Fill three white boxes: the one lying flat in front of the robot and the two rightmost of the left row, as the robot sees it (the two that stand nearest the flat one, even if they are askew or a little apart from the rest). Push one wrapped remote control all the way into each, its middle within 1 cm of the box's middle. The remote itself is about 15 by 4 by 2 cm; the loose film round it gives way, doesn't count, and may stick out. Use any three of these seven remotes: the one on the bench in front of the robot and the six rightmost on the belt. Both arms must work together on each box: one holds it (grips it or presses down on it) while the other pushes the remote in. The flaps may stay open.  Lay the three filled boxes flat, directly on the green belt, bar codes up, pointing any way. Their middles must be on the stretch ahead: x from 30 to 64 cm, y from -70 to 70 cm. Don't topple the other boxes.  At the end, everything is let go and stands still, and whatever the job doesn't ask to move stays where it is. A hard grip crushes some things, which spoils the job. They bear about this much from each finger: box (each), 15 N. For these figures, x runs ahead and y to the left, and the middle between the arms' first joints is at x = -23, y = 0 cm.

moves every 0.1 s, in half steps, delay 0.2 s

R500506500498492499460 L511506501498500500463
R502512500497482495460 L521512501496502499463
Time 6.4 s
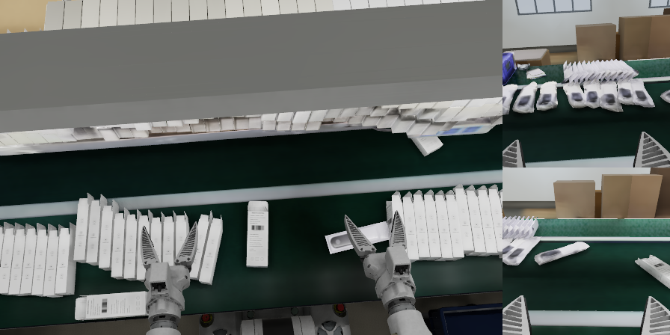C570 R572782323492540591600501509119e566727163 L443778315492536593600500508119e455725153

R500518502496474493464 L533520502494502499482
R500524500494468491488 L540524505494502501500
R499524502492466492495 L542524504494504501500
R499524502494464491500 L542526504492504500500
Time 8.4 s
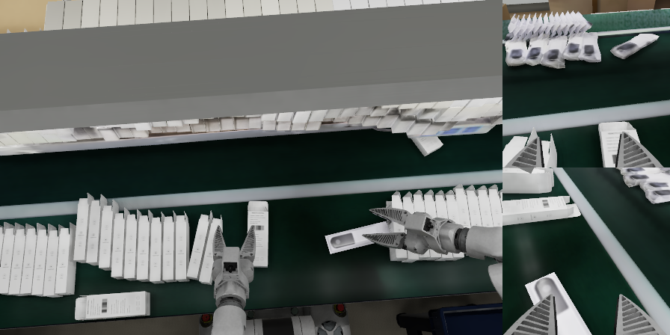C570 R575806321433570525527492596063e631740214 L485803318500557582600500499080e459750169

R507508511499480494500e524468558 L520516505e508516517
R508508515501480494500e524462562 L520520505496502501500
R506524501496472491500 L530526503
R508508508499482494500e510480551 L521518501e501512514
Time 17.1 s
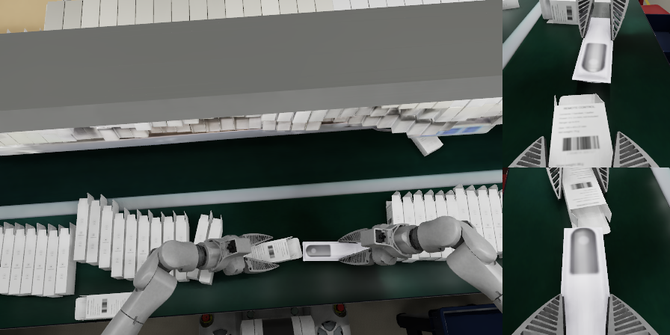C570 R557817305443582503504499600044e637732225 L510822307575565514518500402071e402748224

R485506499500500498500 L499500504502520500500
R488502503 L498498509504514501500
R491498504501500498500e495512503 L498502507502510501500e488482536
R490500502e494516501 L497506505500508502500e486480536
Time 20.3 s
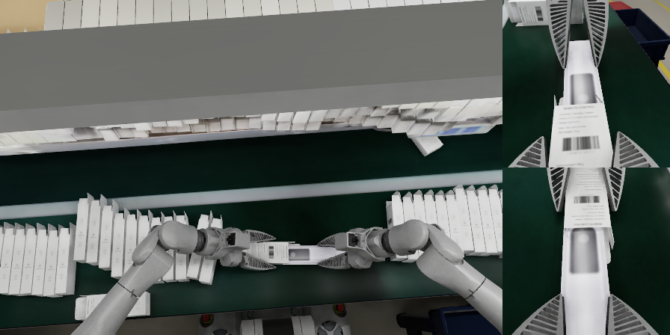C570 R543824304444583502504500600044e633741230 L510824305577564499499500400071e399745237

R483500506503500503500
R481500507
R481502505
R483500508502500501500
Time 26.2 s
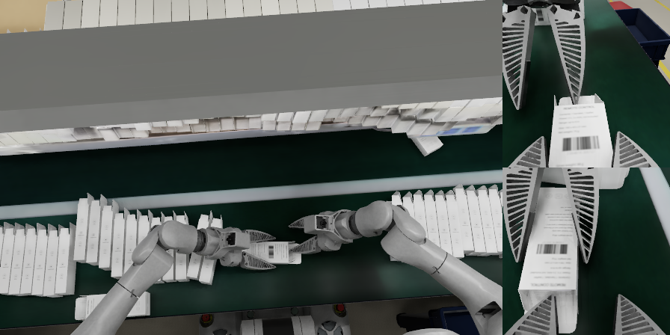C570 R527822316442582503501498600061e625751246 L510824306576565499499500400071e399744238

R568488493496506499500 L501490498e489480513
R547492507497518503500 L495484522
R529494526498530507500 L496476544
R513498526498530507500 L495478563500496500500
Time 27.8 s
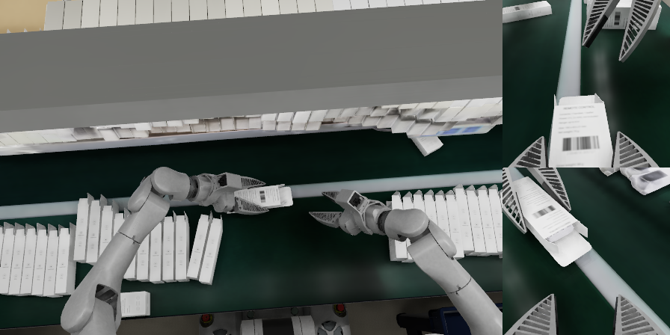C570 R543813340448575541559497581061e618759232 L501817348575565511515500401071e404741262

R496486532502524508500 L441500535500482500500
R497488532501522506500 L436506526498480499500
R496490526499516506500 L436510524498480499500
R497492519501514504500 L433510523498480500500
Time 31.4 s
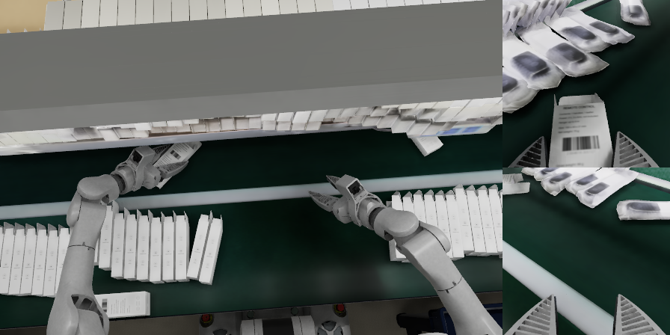C570 R543809351456571555577499564061e612763234 L436826383550564558576500435071e399738254

L501500498500500500510
L500500498500500500510
L500500498500500500506
hold
hold
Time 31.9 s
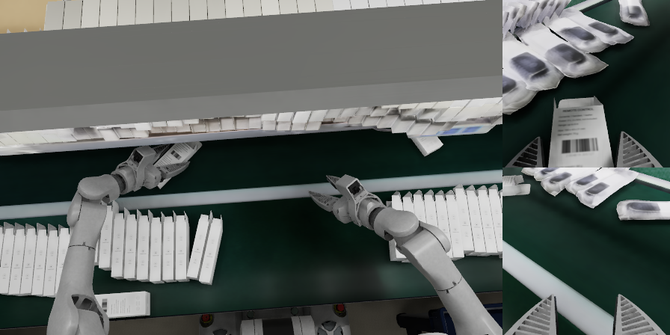C570 R543809351456571555577499564061e612763234 L436826383550564558575500434079e398738254

hold
L503476503500498500500
L505450505
L522454521501484498500
L536468538501472498500
L539492517498482499500
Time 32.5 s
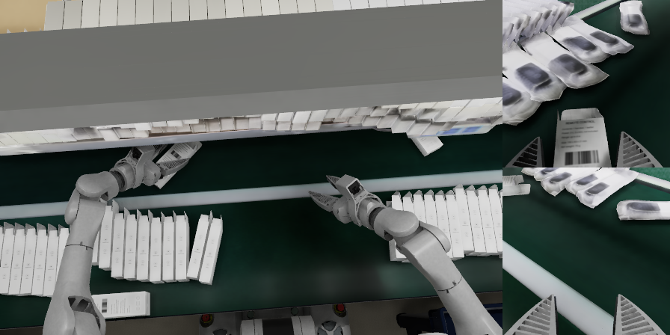C570 R543809351456571555577499564061e612763234 L436818386546563562579502439079e398738252

L543494522500480498500
L545490542501470498500
L545496522499482496500
L545500524501482496500
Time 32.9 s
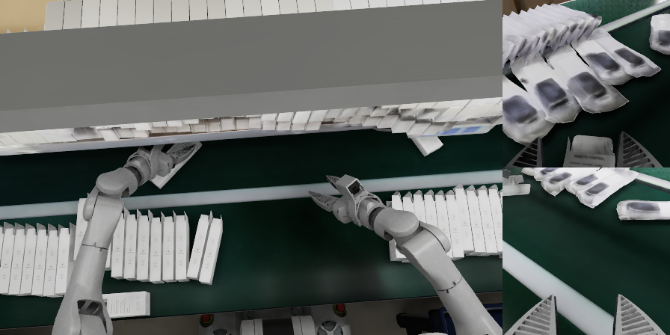C570 R543809351456571555577499564061e612763234 L443815394533563570589503455079e402743251

L543498543503472497500
L563506548503470495500
L563508546503472495500
L545504530501482496500
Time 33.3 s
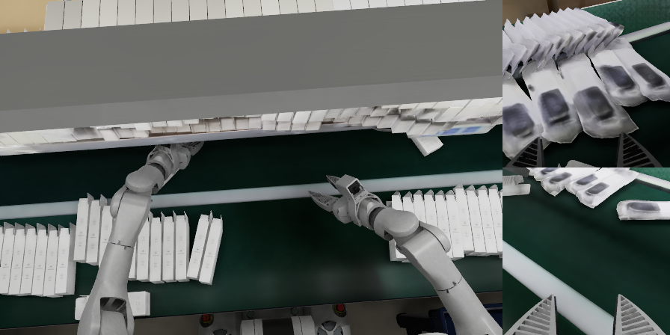C570 R543809351456571555577499564061e612763234 L450816401521561577596502472079e411752254

L537506524499486496500
L527508526500484500500
L532506523501486498500
L525504519501488498500
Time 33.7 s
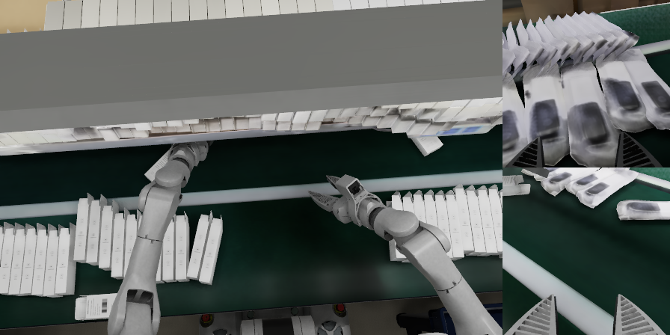C570 R543809351456571555577499564061e612763234 L456817407511560579599501486079e422759259

L521502518502490500500
L518500514502492500500
L515500513500494500500
L513500511500496500500
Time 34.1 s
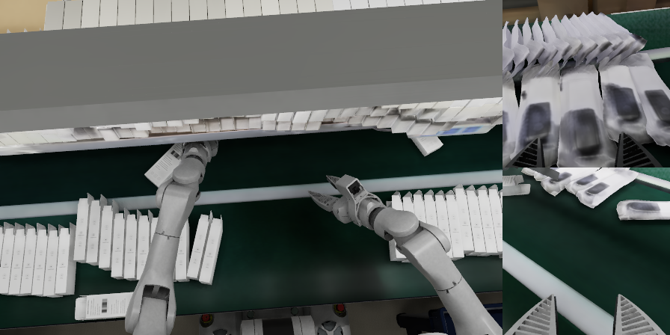C570 R543809351456571555577499564061e612763234 L460818410505559581600501493079e429762262

L511500512500496500500
L509500510502494500500
L511498510
L510500506500498500500
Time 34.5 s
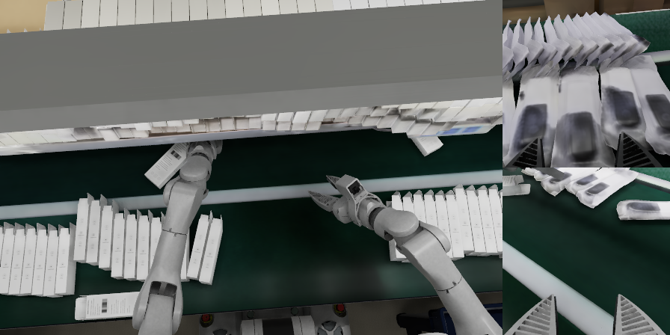C570 R543809351456571555577499564061e612763234 L461819412502559581600501497079e432763263

L505500503e513504503
L505498503
L506502499
L504504499
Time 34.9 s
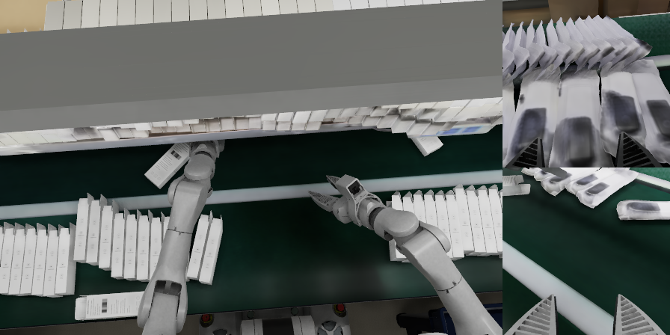C570 R543809351456571555577499564061e612763234 L462818413501558581600501498079e434763264

hold
hold
hold
hold
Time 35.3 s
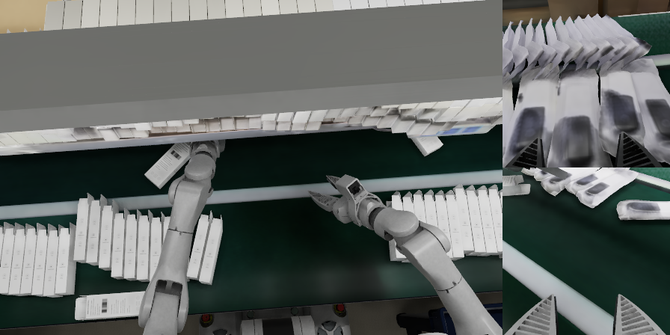C570 R543809351456571555577499564061e612763234 L462819413501559581600501498079e435763264

hold
L499508502500500500483
L497514503500500500483
L497510505502500500493
L498510507
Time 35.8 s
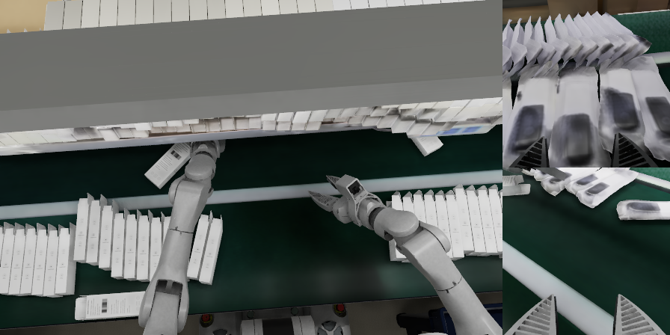C570 R543809351456571555577499564061e612763234 L462821413501559581600501498060e435763264

L498514507
L498514507
L498512507
L499510506
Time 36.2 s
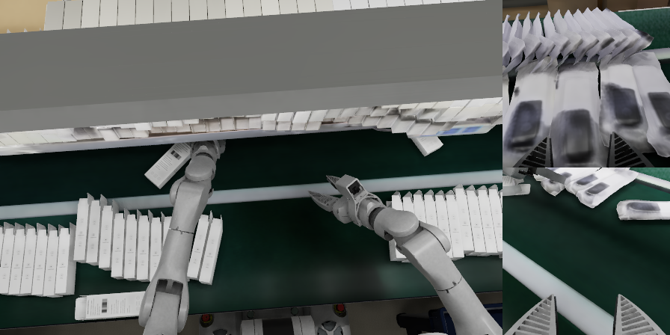C570 R543809351456571555577499564061e612763234 L462824413501559581600501498060e435763265

L499508506
L499508506
L499506506
L501506506
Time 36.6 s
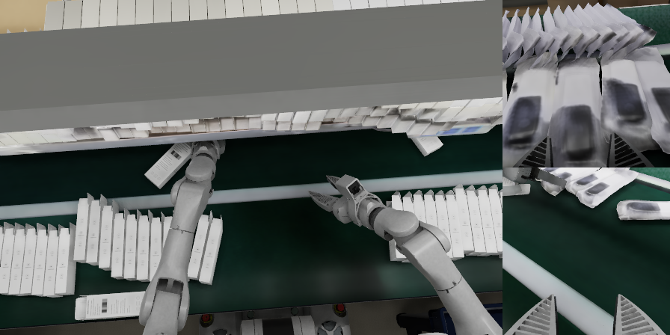C570 R543809351456571555577499564061e612763234 L462826414501559581600501498060e435763265

L501506506
L501502504
L501496504
L501496504
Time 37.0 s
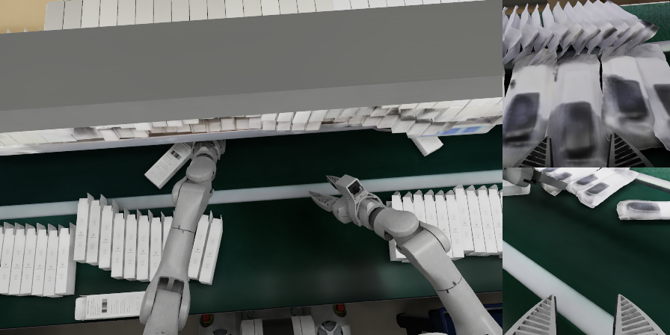C570 R543809351456571555577499564061e612763234 L462828415501559581600501498060e436763266

L501496504
L500496502
hold
L500498502500500500479
L500498500500500500479
L500500500500500500491
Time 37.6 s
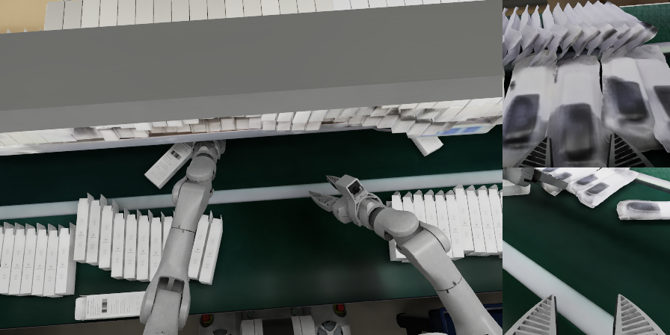C570 R543809351456571555577499564061e612763234 L462828415501559581600501498048e436763266

hold
hold
hold
L500502500500500498506
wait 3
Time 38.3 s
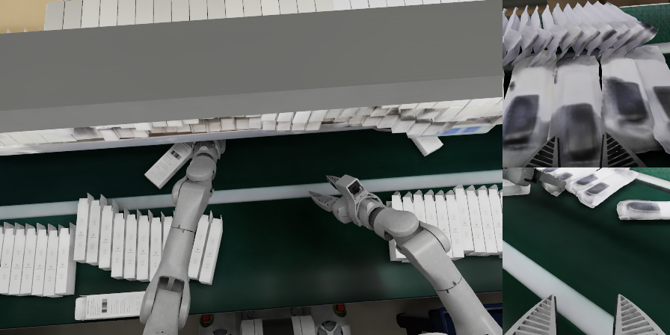C570 R543809351456571555577499564061e612763234 L462828415501559581600500498044e436763266

L499478488
L500456473
L522446457
L545448450
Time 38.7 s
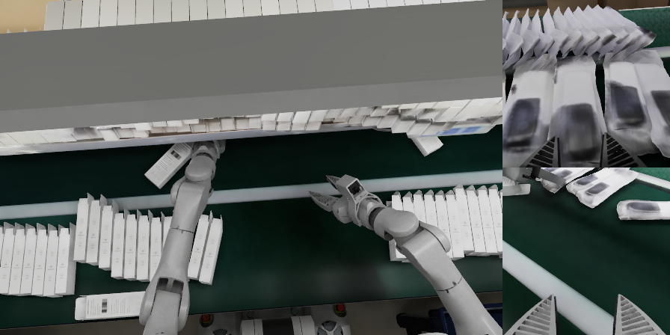C570 R543809351456571555577499564061e612763234 L462822413502558581600500498044e436764264

L565468455498500500500
L569486462
L569494469500498498500
L559500465
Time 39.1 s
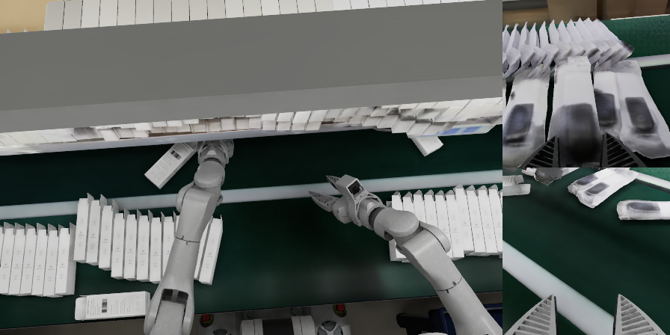C570 R543809351456571555577499564061e612763234 L473815405501559581600500499044e440767259

L561506456
L555508458
L553510456498498500500
L553508454
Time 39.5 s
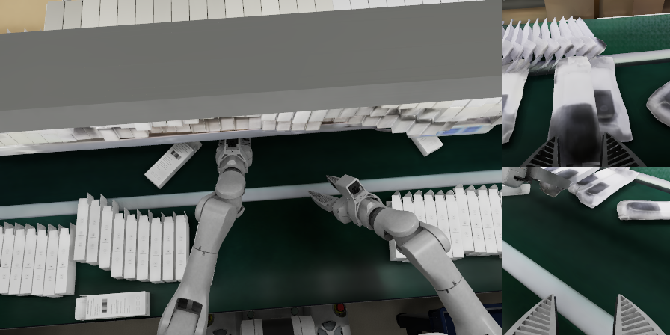C570 R543809351456571555577499564061e612763234 L485815398501559581600500500044e447770255

L553508456
L551510457500498500500
L555508456
L554508458
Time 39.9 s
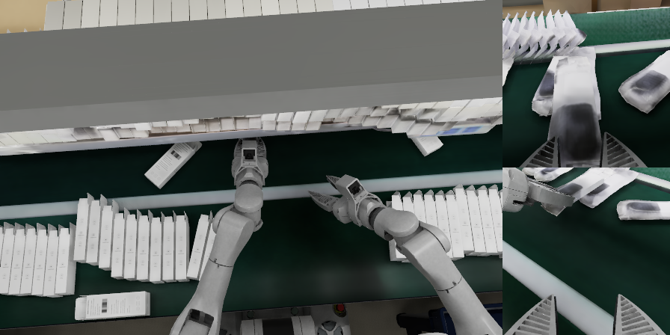C570 R543809351456571555577499564061e612763234 L496817389499559581600500501044e453773249

L544516462502498500500
L536522469e528506472
L528524472
L529520476
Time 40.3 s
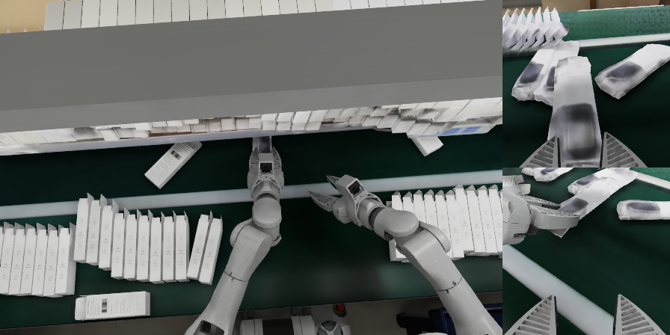C570 R543809351456571555577499564061e612763234 L505820382499558581600500502044e458774244

L520514483
L508508490
L504508493500498500500
L505512495
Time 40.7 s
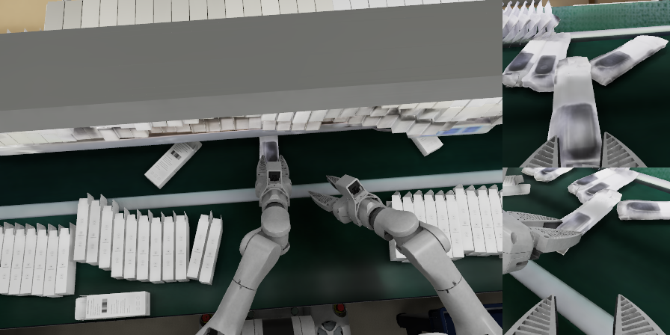C570 R543809351456571555577499564061e612763234 L510823378499559581600499501044e461775241

L507512494
L503510495
L503510495
L503510495e495500505
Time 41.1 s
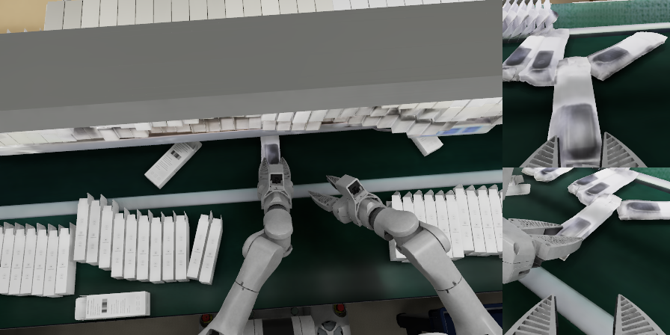C570 R543809351456571555577499564061e612763234 L511825377499559581600499502044e461775241

L503508495e493500506
L500506500
hold
hold
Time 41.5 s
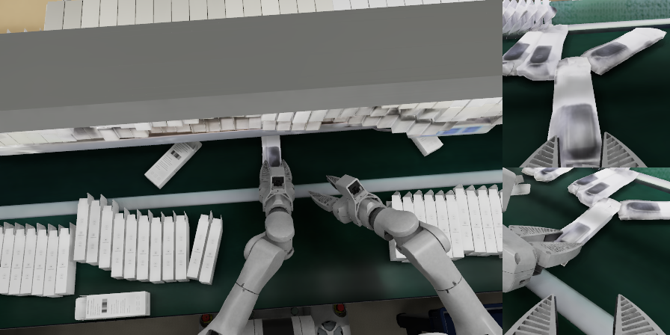C570 R543809351456571555577499564061e612763234 L511827376498559581600500502044e461775241

hold
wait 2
L500498500500498500536
L500500500500498500536
L502500500500500500521
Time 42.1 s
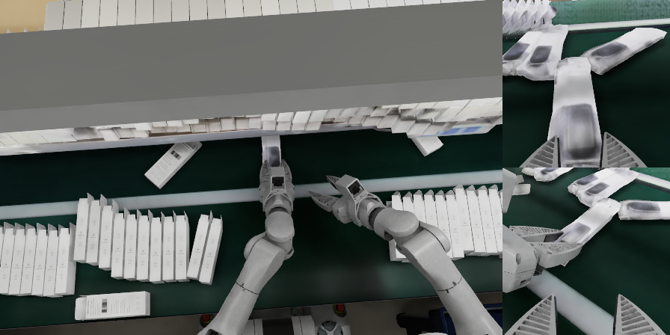C570 R543809351456571555577499564061e612763234 L511827376498559581600500503059e461775241

hold
hold
hold
hold
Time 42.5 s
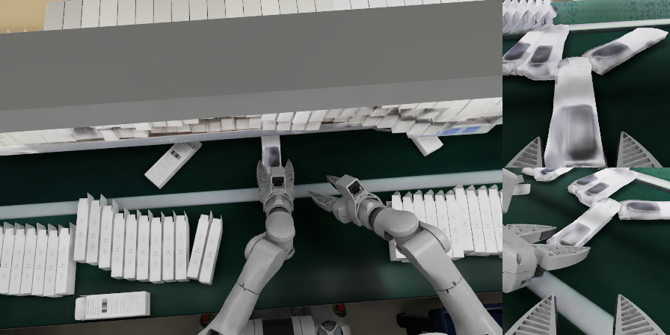C570 R543809351456571555577499564061e612763234 L511827376498559581600500503078e461775240

L499476488
L498454476
L486454460499502502500
L474460451
Re517488504 L469466450497504503500
R491502506500504500500e506496509 L462472447497504503500
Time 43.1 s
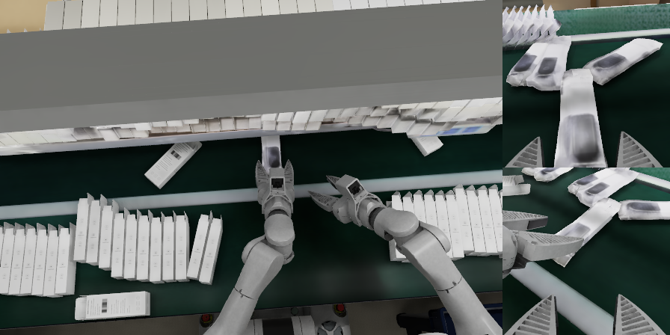C570 R543809351456571555577499564061e612763235 L509816371498558582600500502078e459775236

R487504514500508500500 L456474447497504503500
R481498517500510502500 L456476447497504503500
R477498522500514502500 L458476446497504505500
R467500525500516502500 L460476446497504505500
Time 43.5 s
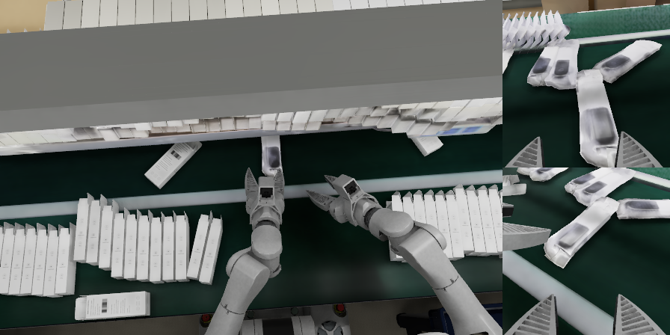C570 R542810352458571557580499560061e609765236 L501809361499559581600502499078e454775228

R464496527500516502500e449524527 L460476446497504503500
R466496529500518502500e451520528 L458480445497504503500
R471498532502518501500 L457484443497506503500
R468498528500516502500 L458486445497506503500
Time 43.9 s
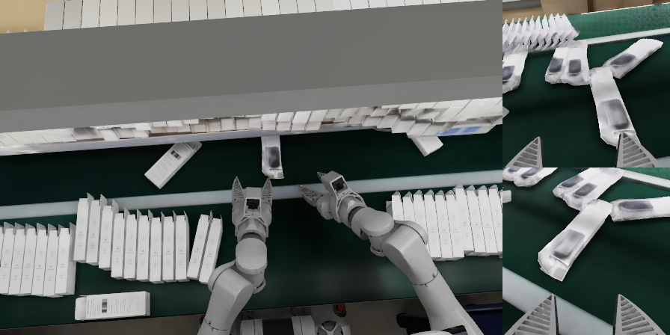C570 R536812357466571561587499549061e598771239 L492802351500559580600505497078e448774219

R470500528500518500500 L457494443497506505500
R468500530500518502500e446512522 L456502439497506505500
R465500527500516502500e460506522 L456508439497506505500
R473498531502518501500 L456508439497504503500
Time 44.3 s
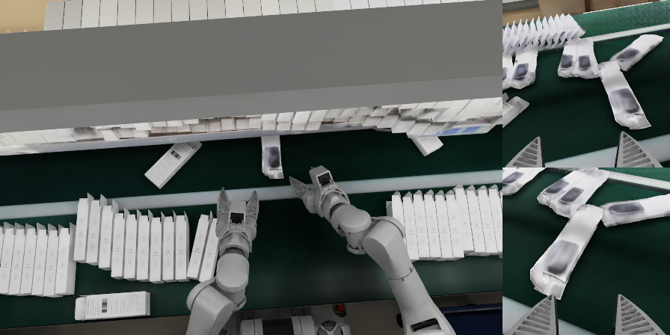C570 R529813361473571565592500539061e584774242 L483800341501560580599507493078e440770209

R466496531500518502500 L456506439497504503500
R468498528500518502500 L460506440497506503500e433442436
R467500527500516502500e446500513 L460510438497506503500e429430437
R468502528500518502500e445496511 L456510439497506505500
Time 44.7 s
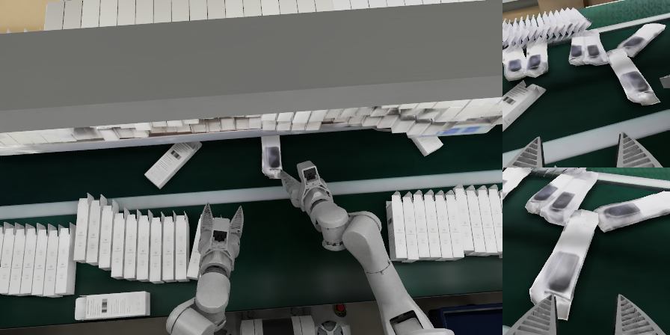C570 R524814367482571568596499527061e573775245 L473800330502561579599509490078e429761196

R470502530502518501500 L462512437495506503500
R470504528500516502500 L466516438494506501500
R477508524500516500500 L472520445496506501500
R479504522500514500500e442488498 L474520453
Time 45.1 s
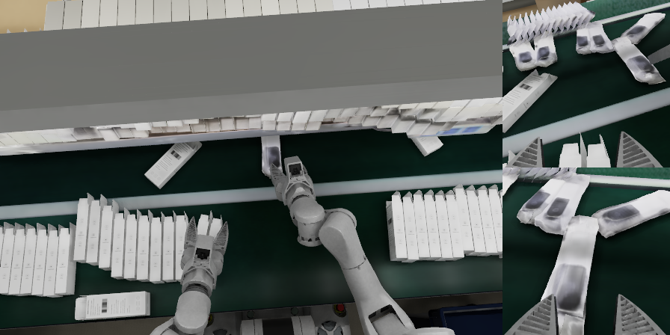C570 R518816371489571569599500515061e562774246 L464800320503562578598512487078e418746183

R483504516500510502500e445488493 L476518461497502503500
R482506509499506504500 L480514470
R489510505499506502500 L484512477
R493506506500506500500 L485512481e484464492
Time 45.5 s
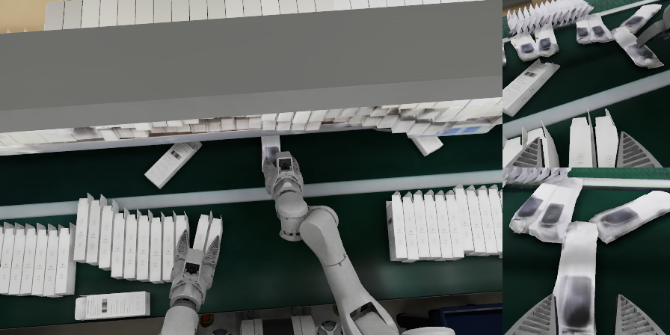C570 R514817375494571570600500508061e553773246 L459803313504563578598513485078e414733176

R494502508e470490495 L488510484499502502500e483468496
R496500509500504500500e469490493 L492508485
R491508498499504502500 L493508487
R496508499 L491506490
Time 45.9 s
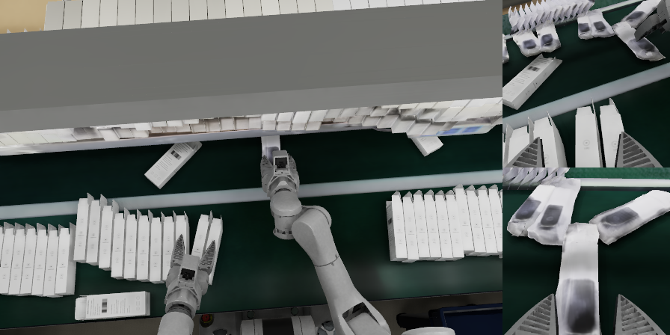C570 R512817377496570571600500505061e549771246 L457804310504563577598514484078e412728174

R499508502500504500500 L489506490
R497506503e481492498 L489506490
Re481492498 L492504494
R497504497 L495502497
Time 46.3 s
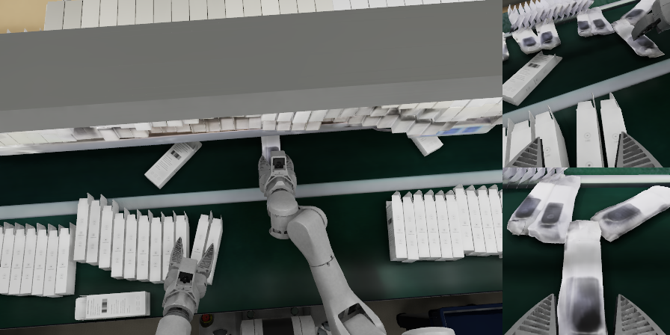C570 R512818377498570571600499503061e546770245 L456805308504563577598513484078e411725172

R503506497 Le491494506
R506506499 Le491494506
R506506499
R503504497
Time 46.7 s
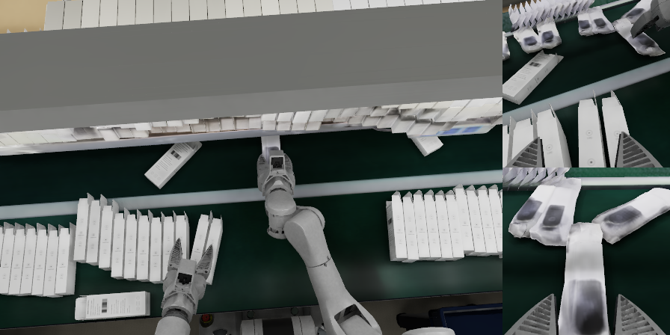C570 R511818377498570571600500503061e544770244 L455805308504563577598514483078e411724172

hold
hold
hold
hold
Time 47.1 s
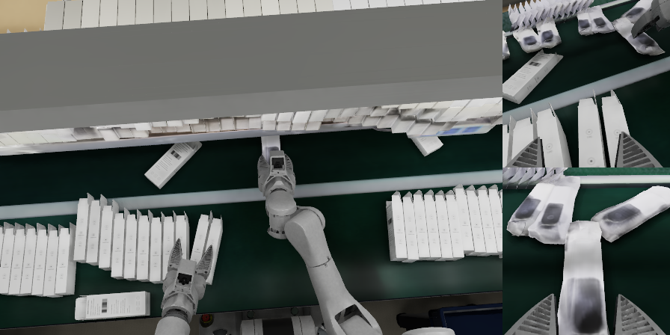C570 R511819377498570571600500503061e544770244 L455805308504564577598514484078e411724173

hold
L500504498
L497508497500502500500
L497510495
L495510495
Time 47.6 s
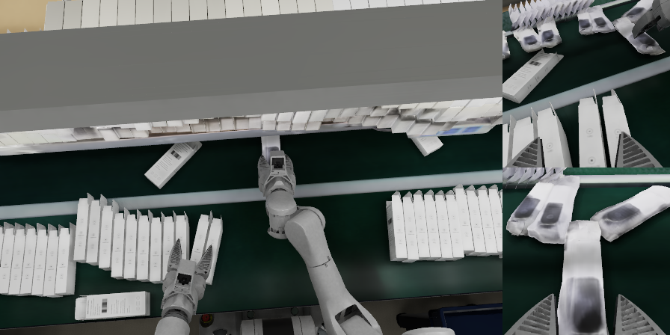C570 R511819377498571571600500503061e544770244 L455806308504564577598513483078e410723173

L497508497
L498508499
L500508500
L502510501
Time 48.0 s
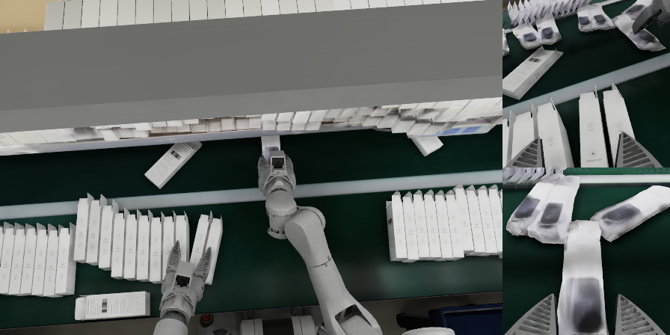C570 R511819377498570571600500503061e544770244 L454808307504564577598514483078e410722173

L502510501e490502511
L499508504e490502511
L500510502
L500500500
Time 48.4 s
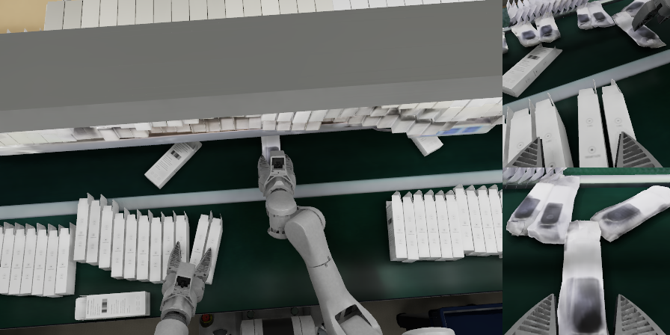C570 R511819377498570571600500503061e544770244 L454810307504563577598514483079e409722173

L500500500
hold
hold
hold
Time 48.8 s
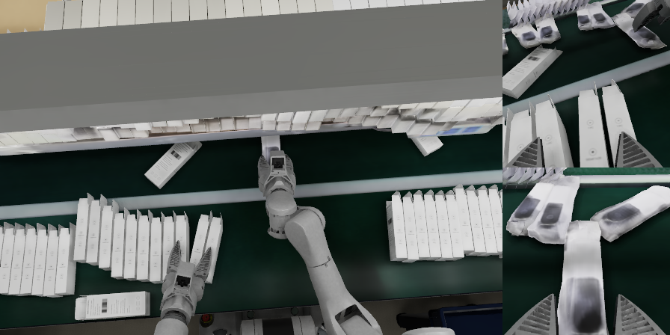C570 R511819377498570571600500503061e544770244 L454809307504563577598514483079e409723174

L502504500
L508504498
L514504497
L527502493
L535502491
